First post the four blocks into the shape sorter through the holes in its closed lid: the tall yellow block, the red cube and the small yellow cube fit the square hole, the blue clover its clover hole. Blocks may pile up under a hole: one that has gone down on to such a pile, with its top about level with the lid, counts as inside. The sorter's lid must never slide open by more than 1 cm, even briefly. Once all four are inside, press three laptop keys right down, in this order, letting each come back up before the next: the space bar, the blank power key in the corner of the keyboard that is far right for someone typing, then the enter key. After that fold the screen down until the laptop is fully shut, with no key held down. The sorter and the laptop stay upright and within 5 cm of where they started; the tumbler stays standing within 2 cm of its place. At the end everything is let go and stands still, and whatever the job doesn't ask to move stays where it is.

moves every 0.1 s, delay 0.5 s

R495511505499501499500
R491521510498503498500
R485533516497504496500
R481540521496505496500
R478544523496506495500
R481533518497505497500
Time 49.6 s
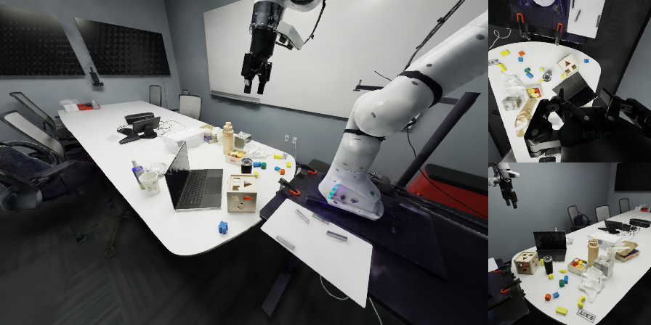C532 R511517389487599495445488417088e630445347

R481532518497506497500
R480531518497506497500
R477533520496506496500
R479527518497505497500
R478530519497506496500
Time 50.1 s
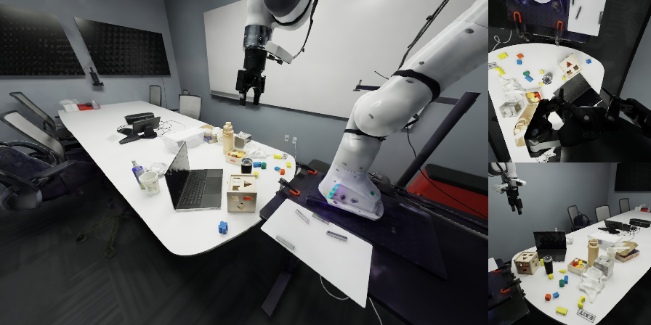C532 R507529394492599492442488419088e622442351

R478533519497506496500
R478537521497507495500
R481531518497505496500
R481533518497505496500
R481536519498506496500
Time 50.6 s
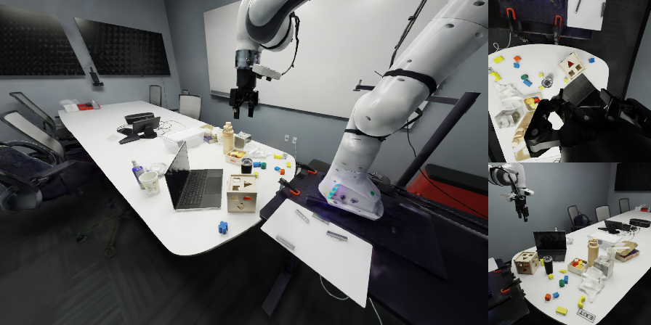C532 R502542399496599488437488423088e609439359

R480540519498506495500
R483533517498505496500
R483535517498505495468
R483538518499506495468
R483542518499506495472
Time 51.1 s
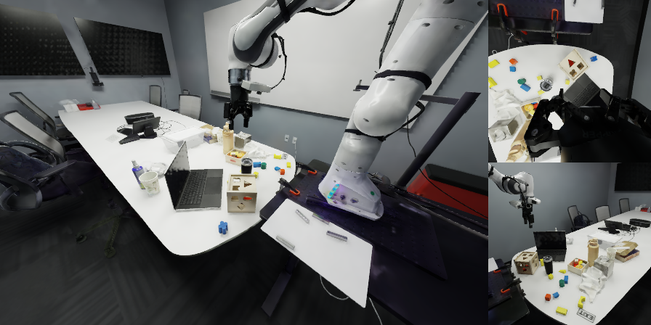C532 R498555404500599483433488427088e596439367

R485535516499505496482
R486538515499505495492
R486539516499505495500
R486544516499506495500
R487536514499505496500
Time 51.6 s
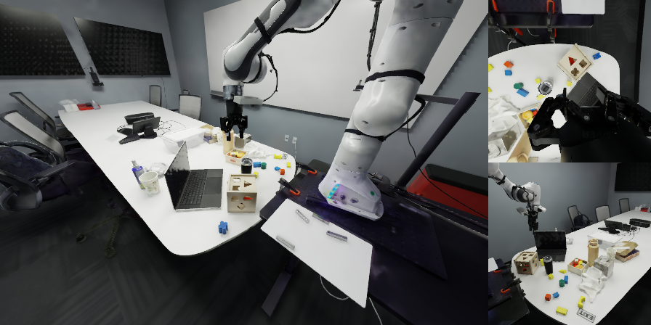C532 R494568408505598479428489432069e583442376

R488539514499505495500
R488541514499505495500
R487545514499506494500
R488538513500505495500
R488540513500505495500
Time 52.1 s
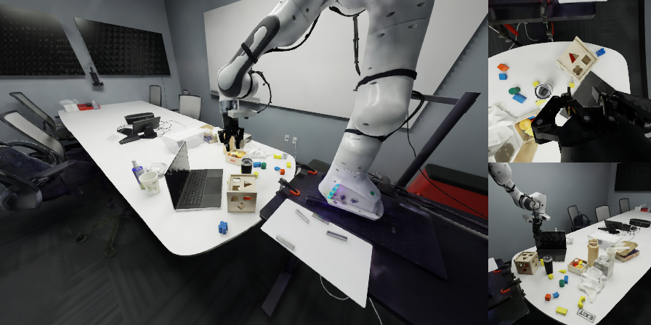C532 R491583411509597476424491436056e572448384

R488542513500505495500
R488546514500505495500
R489539513500504495500
R489539512500504496500
R489536511501503496500
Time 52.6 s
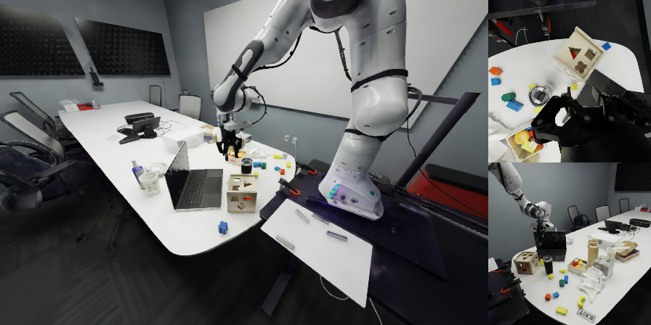C532 R489598413514595472420494440056e561457392

R490534510501503496500
R490530510502503497500
R491526509502502497500
R492519508502502498500
R493515507502501498500
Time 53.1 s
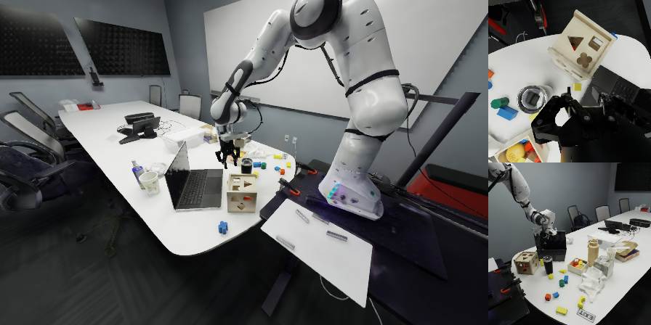C532 R487612415517593468417497444056e553466398

R495512507502501499500
R496511506503501499500
R496511506503501499500
R496512506503501499500
R496512506
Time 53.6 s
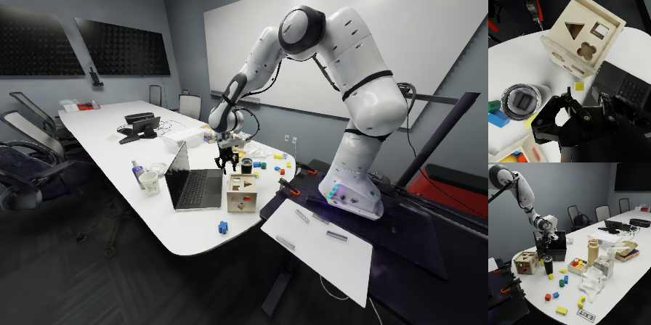C532 R486621416519592466416498447056e548474402

R497510506
R497507506
R497505506
R497503506
R497502505
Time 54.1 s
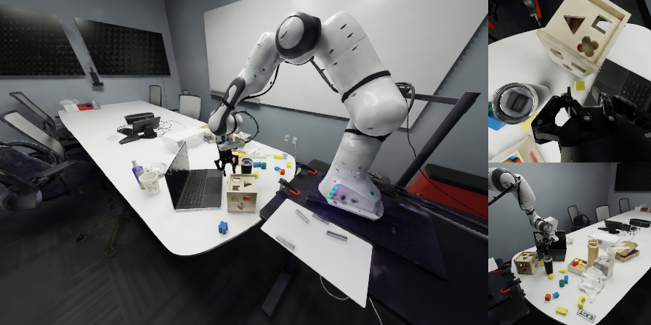C532 R485625417520592466415498447056e546477402

R497501504
R498501502
hold
hold
hold
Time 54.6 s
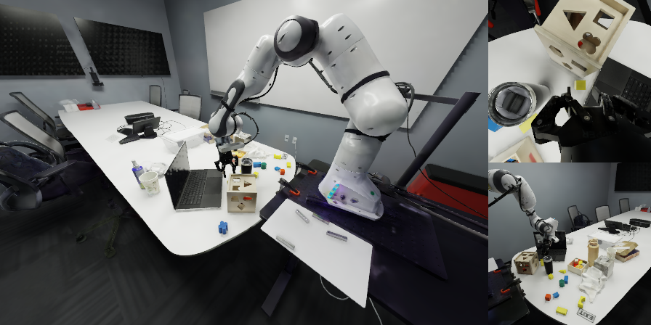C532 R485627417520592467415499447056e545478403

hold
hold
hold
hold
R500510495
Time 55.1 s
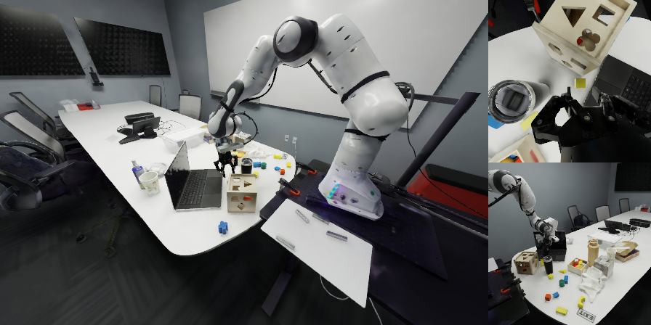C532 R484627418520593468415501448056e544479402

R500521490
R502529487499501500500
R503533485
R502528487
R501520489
R498510492
R496503494
R495499495499502501492
R496498495499502501492
R496499495499502501489
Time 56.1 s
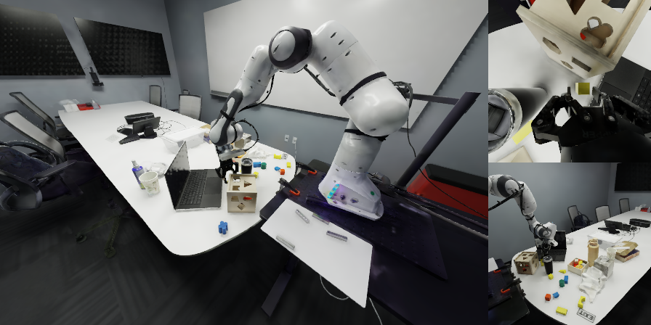C532 R486637415521593469415501447056e542484403

R497499495499501501495
R498499495499501501492
R499500496
R500500497499501500460
R501500499499501500462
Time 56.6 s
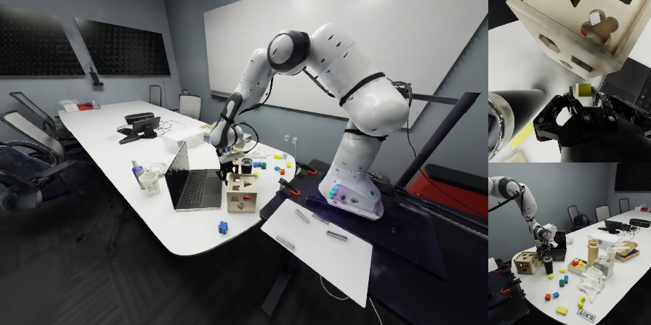C532 R486639414521593469415502448047e541485403

R501500499499500500465
R502500499499500500472
R502500500500500500472
R502500500500500500472
hold
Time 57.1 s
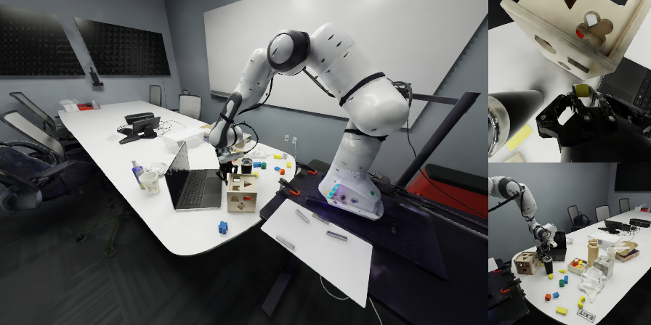C532 R485639413520593468414501448032e541485403

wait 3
R502489500500501500490
R501477500500503500490
R501456500500506500490
R501437499501509500490
R502421498501511500490
R505412495500512499490
R508408494499512499490
R509409494499512498490
R511412490499513498490
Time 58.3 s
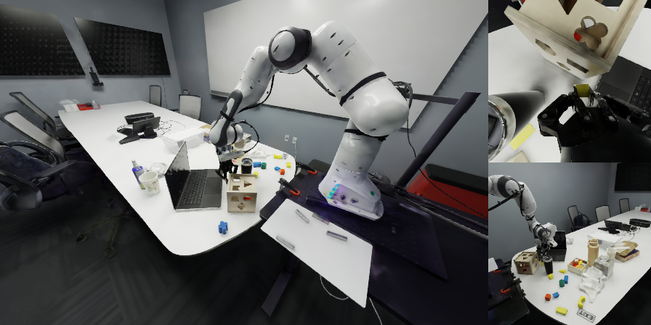C532 R485635414518593468412500452028e543482402

R512415487499514498490
R517426471499515498490
R522436457499516498490
R525458447499514498490
R527475443500511498490
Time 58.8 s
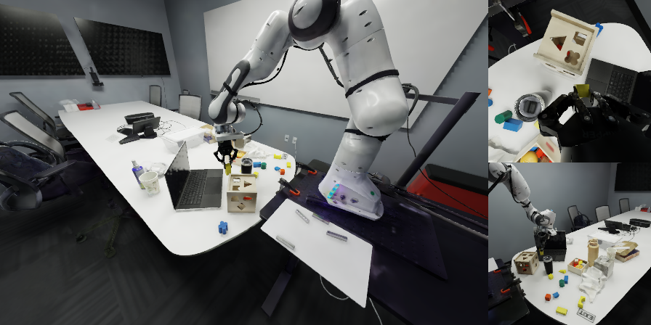C532 R483608415511593466406499465028e553465396

R525488445500510499490
R521502451501509500490
R519511456501510500490
R516516460501509500490
R511510473501507500490
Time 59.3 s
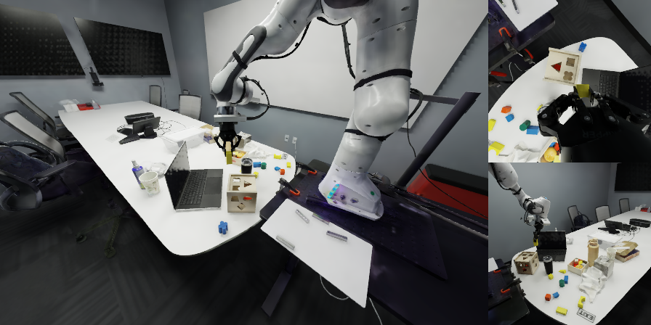C532 R487586404506593463401500483028e567451387

R506512480502505501490
R502513486502505501490
R501515487501504501490
R500516488501503501490
R498515489500503500490
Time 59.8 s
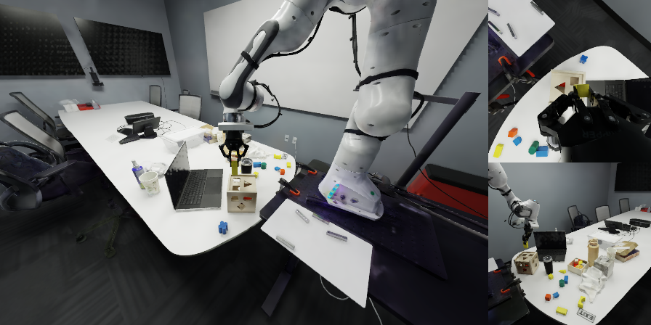C532 R494590386503592461400501494028e572447380

R496511492
R494509494
R493507496
R492507497
R492508497
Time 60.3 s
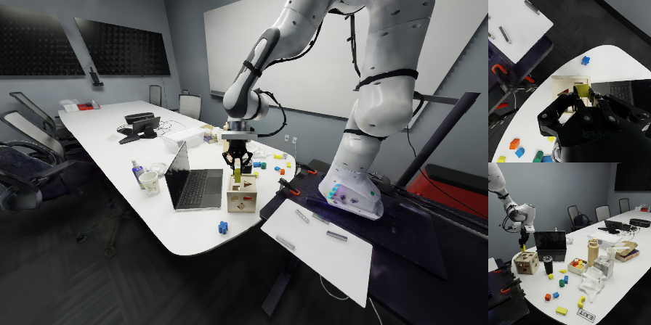C532 R497597382501593462400501499028e570447379

R492508497
R491507497
R491505497
R490502497
R490499498500498502490
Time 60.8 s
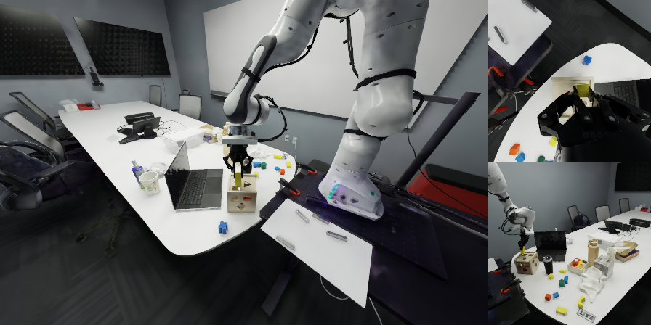C532 R498601381501593462400502501028e568449381

R489498498500498502490
R489498498500498502490
R489498498500498502490
R490498498
R493499499
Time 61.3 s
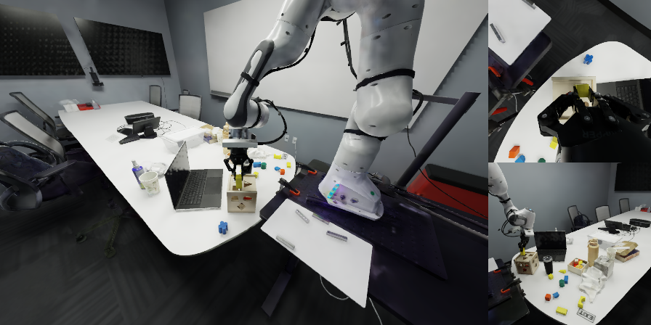C532 R499603380502593462400502502028e566450381

R497500500
hold
hold
hold
hold
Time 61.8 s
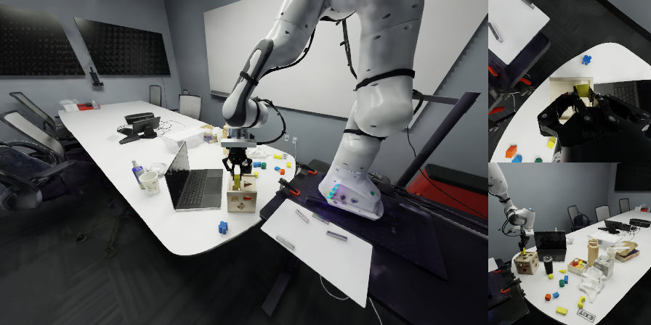C532 R497603380501593462400501500028e566450381

hold
hold
hold
hold
hold
R500503500
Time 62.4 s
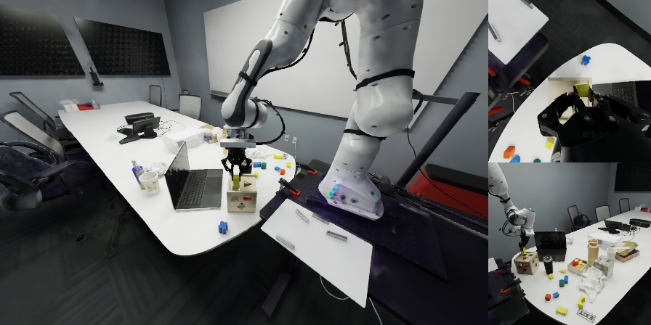C532 R496603380501593462400501500028e565451381

R499506501
R499509501
R498511502
R498509502
R498509502
R498509501
R498507501
R498505501
R498503501
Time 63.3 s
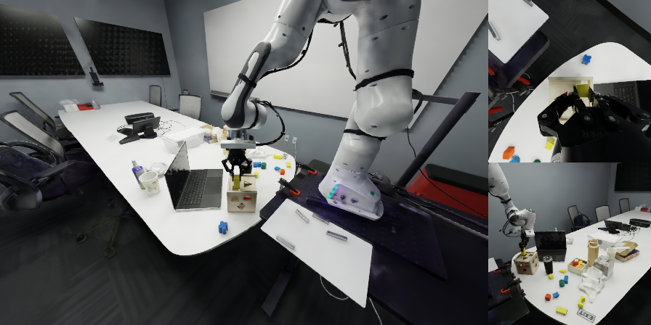C532 R496605380501593462400501500028e564451382

R498503501
R498502500
hold
hold
hold
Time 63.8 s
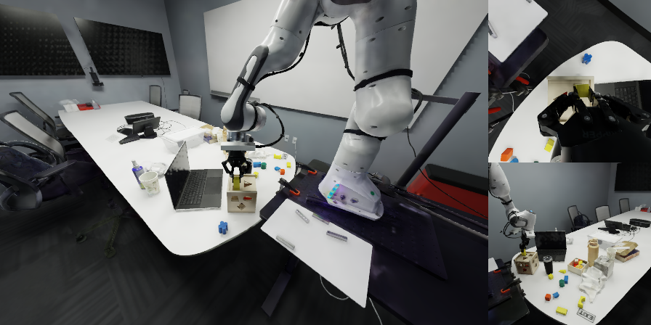C532 R496607380501593462400501500028e562452383

hold
hold
R500504499
R500508499
R500510499
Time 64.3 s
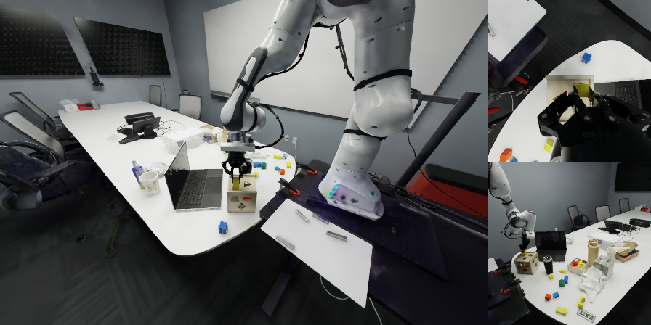C532 R496608381501593462400501500028e562453383

R500510499
R499507499500500500514
R499504499500501500509
R499490500500503500509
R500476501501504500500
R508471513502507500500
R516468524502509499500
R527468534502510498500
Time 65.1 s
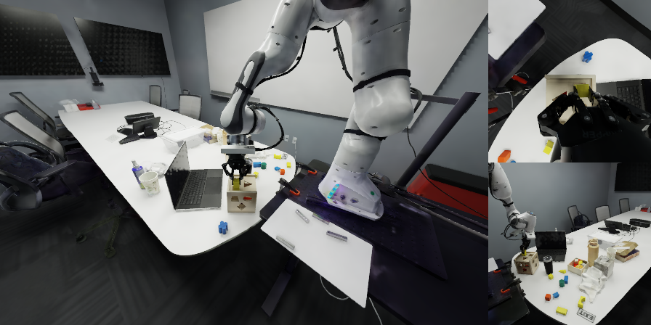C532 R496610381501593463400501500032e560454384

R528475526501508497500
R531480527501508496500
R533483529501507496500
R536485534501508496500
R532487528500506496500
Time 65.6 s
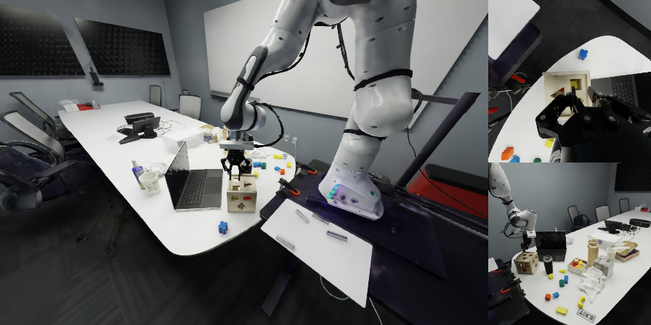C532 R494606385497594465400498506037e563452383

R533487529500506496500
R533488530500506496500
R535488534501506496500
R531489527500505496500
R531489528500506497520
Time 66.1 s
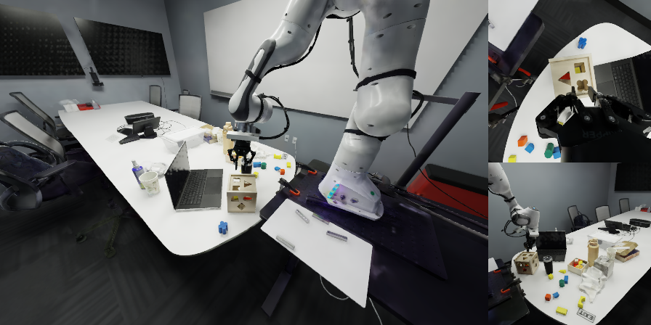C532 R501601398493594468401498516037e570449383

R531490529500506497520
R534491533500506497516
R530491526499505497507
R531492527499505497500
R530492529499505498500
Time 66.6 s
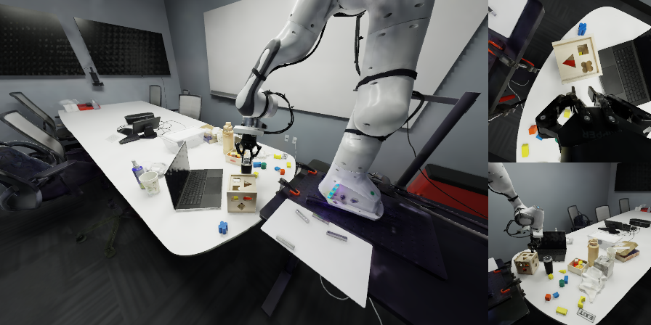C532 R508600412492595471403499524038e574447385

R531492534500505498500
R526492527499504498500
R525494529499504498500
R525496531499505498500
R527498536499506498500
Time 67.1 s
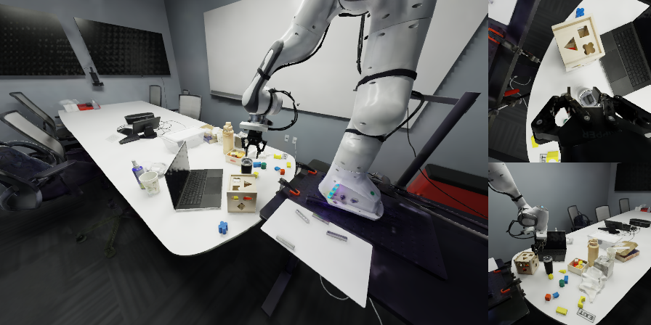C532 R516599425490596474406499533057e577447388

R524500529498504498500
R521513526498503498500
R517525523498503498500
R515535524498504498500
R510530519499503498500
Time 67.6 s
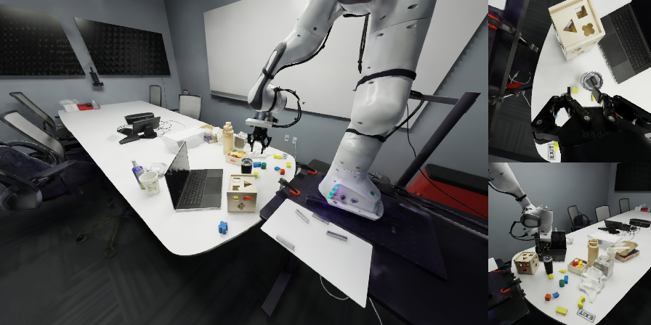C532 R524598437488597477409498541057e579447390

R504536513
R498541506
R495547502
R495539500
R495539500
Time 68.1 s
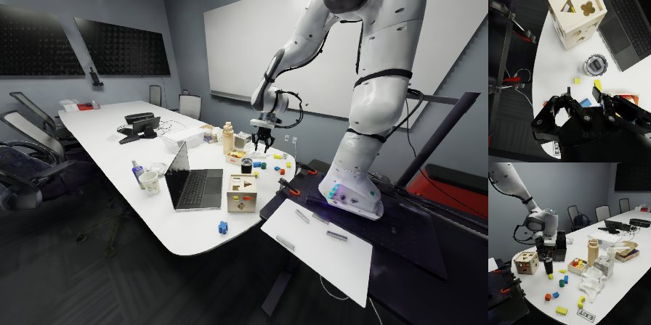C532 R530603447487597477411499546057e577450396

R494535501
R494532501
R495529501
R496525500
R497518501
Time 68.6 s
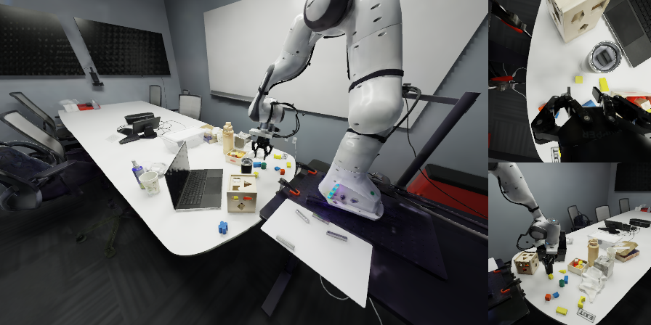C532 R530617448489597478412501547057e569458404

R497514501
R497511501
R497510501
R497511500
R498511500
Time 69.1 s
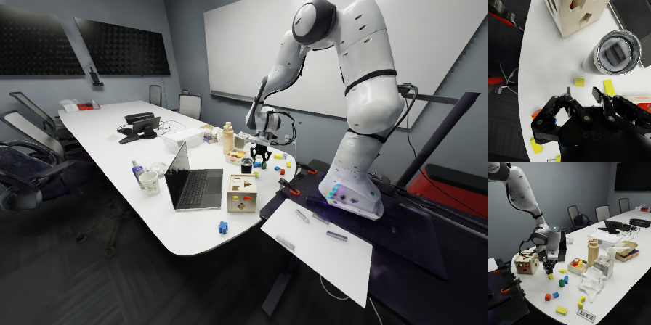C532 R529628448489597478412501547057e564465410

R498511500
R499509500
R499506500
R499503501
hold
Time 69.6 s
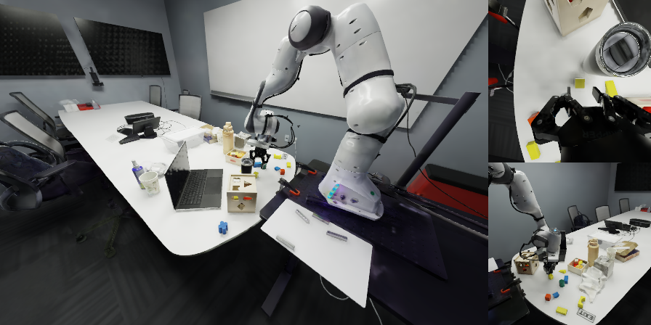C532 R528632447489597478412501547057e562469412

hold
hold
hold
hold
hold
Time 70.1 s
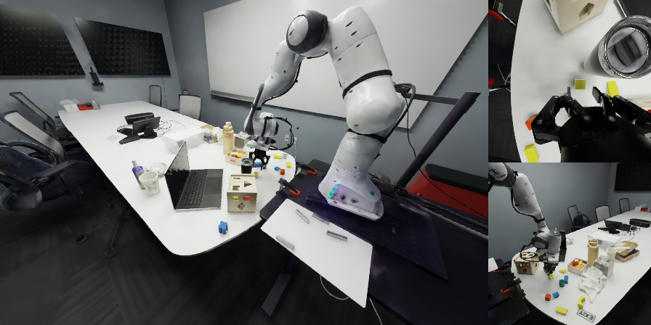C532 R527634447489597477412501547057e561471413

hold
hold
hold
hold
hold
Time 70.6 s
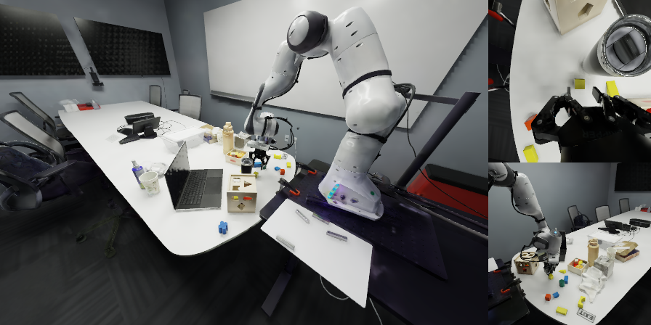C532 R527634448488597477412500547057e562471414

R499509498
R497518496500501500500
R496525494
R495529494
R496525496
R497519498
R498511500
R498505502
R498501502500500501492
R498499502500500501492
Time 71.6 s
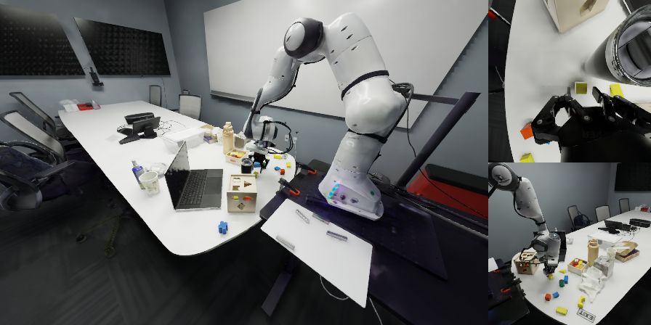C532 R526640445488597477412501548057e560475416

R499499501500500501489
R499499500499501501495
R500500500499501500492
R500500500500500500495
R500500499500500500460
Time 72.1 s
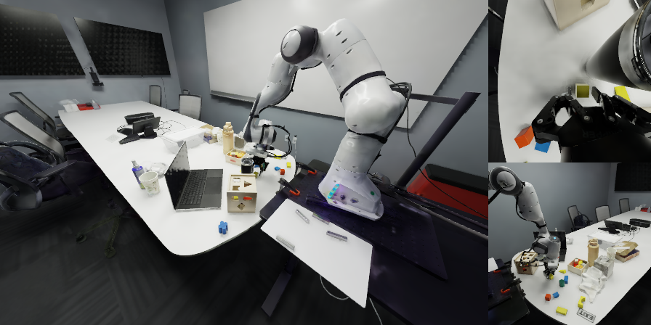C532 R526644445488597477412501548051e559479419

R500500499500500500461
R500500499500500500465
R500500499500500500471
R500500499500500500471
R500500499500500500471
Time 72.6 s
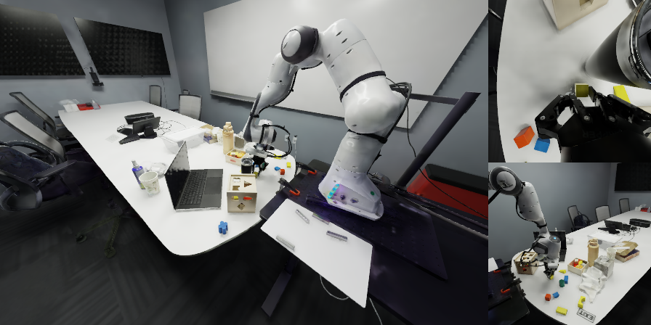C532 R526644445488597477412500548037e559479419

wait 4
R503489501500498500490
R506477502500497500490
R512456505500495500490
R519436507500493499490
R523420504499491499490
R520433498498493499490
R520430492498493498490
R515429481498492497490
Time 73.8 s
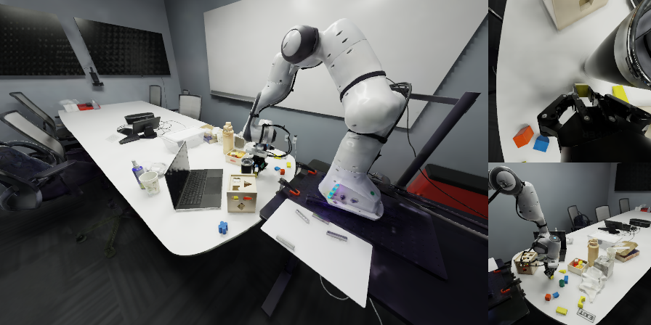C532 R525643446487597478412499547029e560477418

R511424473499491497490
R500423460499491497490
R492426449499491497490
R490440445499492497490
R490454446499494497490
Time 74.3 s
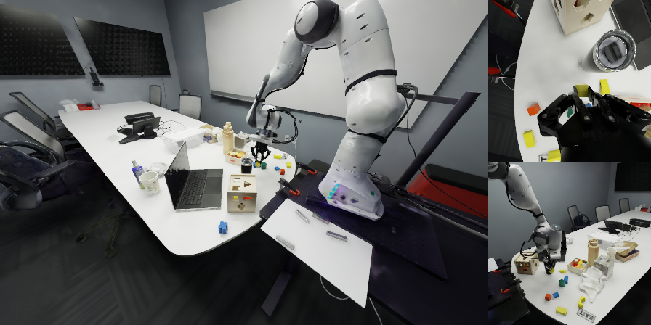C532 R529623450488597478408497538029e567463409

R492466449499495497490
R498477463499497497490
R497484464499497497490
R494487462499496497490
R490488457499495497490
